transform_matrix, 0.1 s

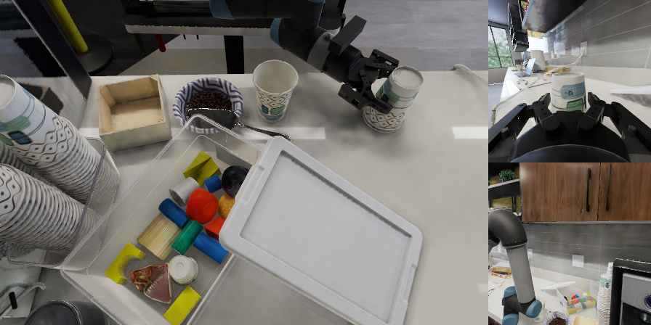R 440 323 76, 64 77 -4, 77 -64 0, 79. Camera 848 20 579, -45 -1 -89, 0 100 -1
matrix: 0.028 0.766 0.642 0.440 0.034 -0.643 0.765 0.323 0.999 0.000 -0.044 0.076; gripper: 0.079

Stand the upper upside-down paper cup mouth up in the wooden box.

matrix: 0.035 0.766 0.642 0.439 0.034 -0.643 0.765 0.323 0.999 -0.005 -0.048 0.067
